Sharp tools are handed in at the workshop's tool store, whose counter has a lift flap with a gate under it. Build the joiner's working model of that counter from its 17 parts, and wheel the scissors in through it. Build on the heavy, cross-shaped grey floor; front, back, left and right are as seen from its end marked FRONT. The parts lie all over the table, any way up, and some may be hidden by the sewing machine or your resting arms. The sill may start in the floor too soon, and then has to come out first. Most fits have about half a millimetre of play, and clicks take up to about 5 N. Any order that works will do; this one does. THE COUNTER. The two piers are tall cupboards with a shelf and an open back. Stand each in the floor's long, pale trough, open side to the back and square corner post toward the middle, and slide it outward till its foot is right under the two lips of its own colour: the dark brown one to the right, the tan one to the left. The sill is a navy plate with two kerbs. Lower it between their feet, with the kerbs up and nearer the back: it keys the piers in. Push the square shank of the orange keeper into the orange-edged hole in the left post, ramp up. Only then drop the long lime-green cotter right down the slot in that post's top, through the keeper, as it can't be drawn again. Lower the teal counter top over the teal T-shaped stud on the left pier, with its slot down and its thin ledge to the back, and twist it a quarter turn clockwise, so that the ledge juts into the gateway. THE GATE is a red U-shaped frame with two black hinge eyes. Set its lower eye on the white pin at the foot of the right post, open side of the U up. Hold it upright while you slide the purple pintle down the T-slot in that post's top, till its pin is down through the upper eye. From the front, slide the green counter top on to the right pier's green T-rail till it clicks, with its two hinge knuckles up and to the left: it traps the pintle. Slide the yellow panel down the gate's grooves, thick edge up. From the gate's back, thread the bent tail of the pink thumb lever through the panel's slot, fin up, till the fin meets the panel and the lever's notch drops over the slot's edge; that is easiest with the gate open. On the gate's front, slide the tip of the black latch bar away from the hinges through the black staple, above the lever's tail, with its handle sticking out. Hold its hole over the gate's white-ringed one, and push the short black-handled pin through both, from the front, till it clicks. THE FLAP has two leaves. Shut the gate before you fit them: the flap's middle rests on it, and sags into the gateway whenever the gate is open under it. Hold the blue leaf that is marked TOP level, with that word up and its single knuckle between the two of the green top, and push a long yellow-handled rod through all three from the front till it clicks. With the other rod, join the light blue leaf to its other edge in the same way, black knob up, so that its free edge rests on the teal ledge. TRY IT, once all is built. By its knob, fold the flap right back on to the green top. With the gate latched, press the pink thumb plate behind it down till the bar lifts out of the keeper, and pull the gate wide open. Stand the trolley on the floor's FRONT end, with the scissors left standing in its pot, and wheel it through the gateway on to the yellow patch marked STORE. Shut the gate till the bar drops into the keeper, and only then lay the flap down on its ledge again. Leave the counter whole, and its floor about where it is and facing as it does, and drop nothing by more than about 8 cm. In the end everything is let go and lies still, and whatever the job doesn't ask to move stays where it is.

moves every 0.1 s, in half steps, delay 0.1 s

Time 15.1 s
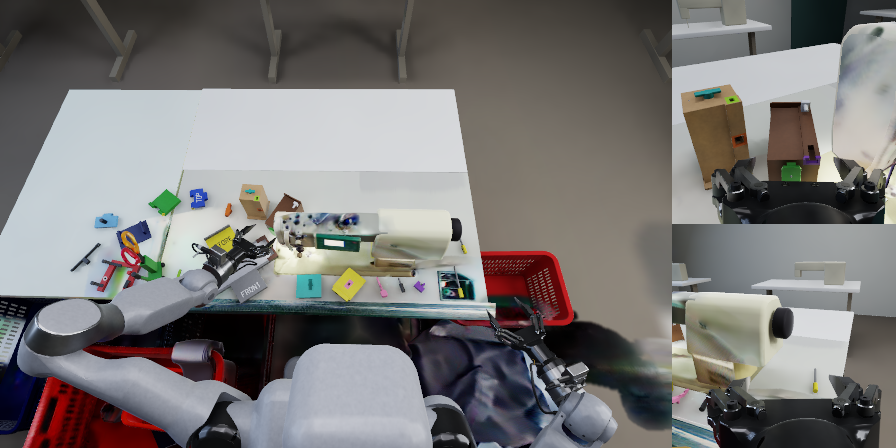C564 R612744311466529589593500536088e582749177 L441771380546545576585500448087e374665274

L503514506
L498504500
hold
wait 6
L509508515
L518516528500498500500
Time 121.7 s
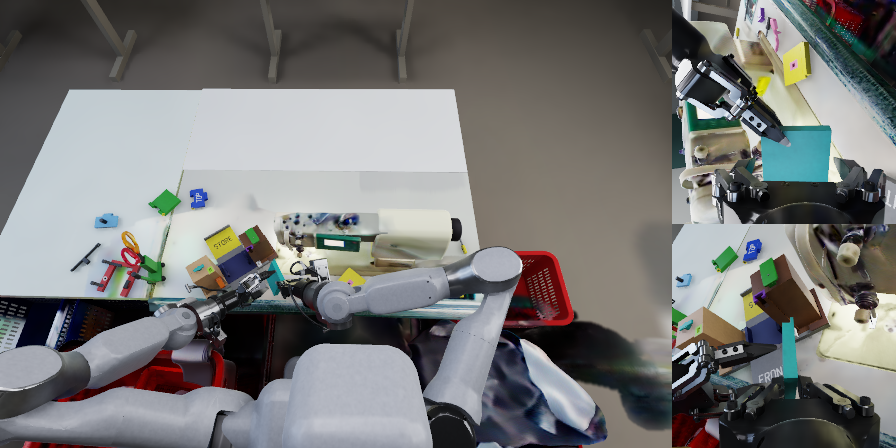C564 R456758330440572536580549535014e589692314 L452760333563552557461585465087e378643249

L511512509
L506508505
L502506502
L500506500
L500504498
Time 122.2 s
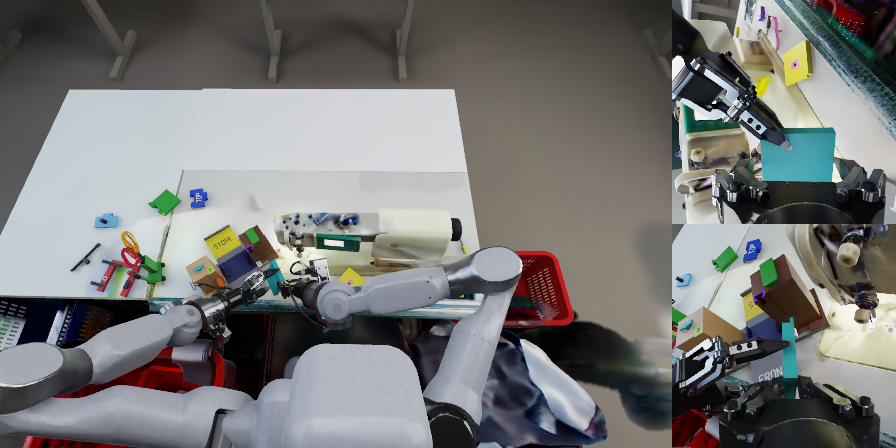C564 R456758330440572536580549535014e589692314 L454761335564552557461586466087e377646251

L500504498
L500504500
hold
hold
hold
L500502500500500500460
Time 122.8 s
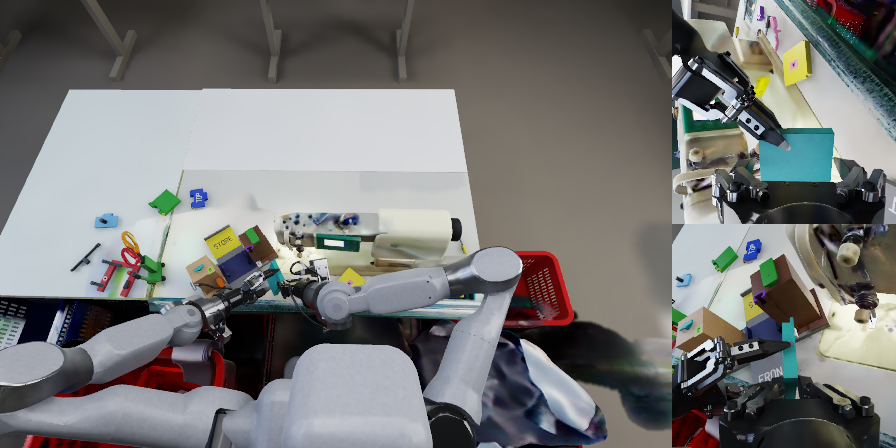C564 R456758330440572536580549535014e589692314 L454761335564552557461585465087e376646251

L498502500500500500460
L500500500500500500460
L500498500500500500460
L500500500500500500460
hold
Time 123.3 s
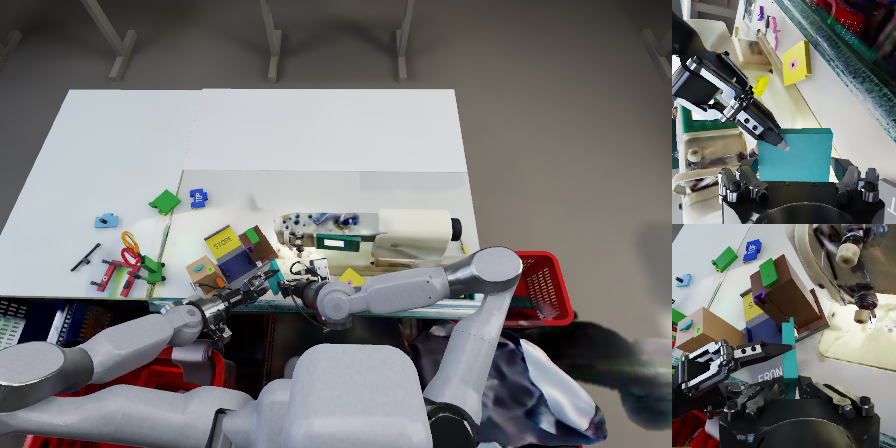C564 R456758330440572536580549535014e589692314 L454762335563552557461585465078e376646251

R500500498500500500514
R500500498500500500513
R500500498500500500511
hold
R506492497
R513486493
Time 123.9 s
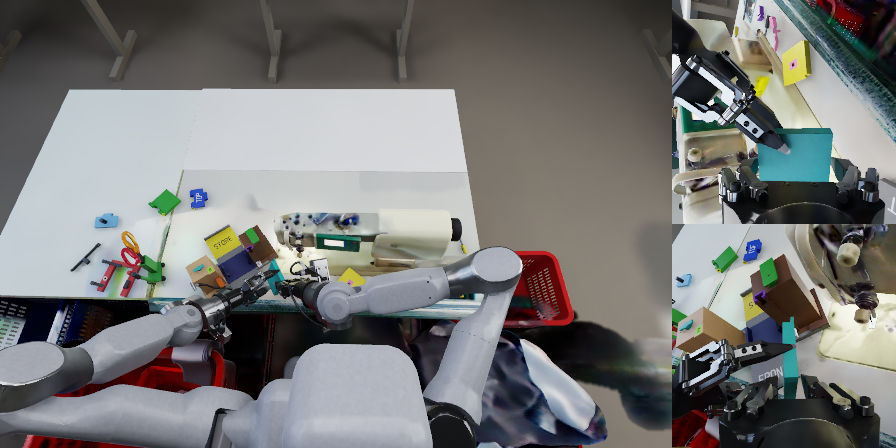C564 R456758330440572536580549535025e590692314 L454762335563552557461585465078e376646251

R519474490
R526468484
R528464482e534500481
R528466482e534504479
R513480487
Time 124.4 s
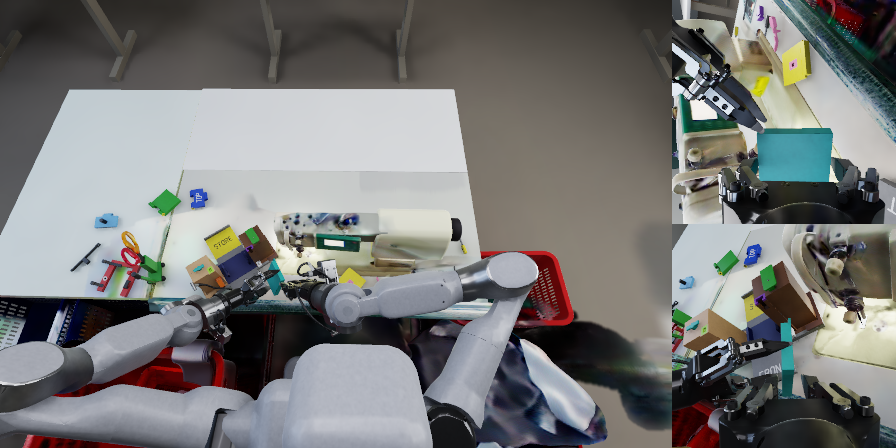C564 R462751327440572536580549535025e595690311 L454762335563552557461585465078e376646251

R505494494
hold
hold
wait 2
R532494499502490496500 L484470501498500504490
R564488500507482493500 L468442503495500510490
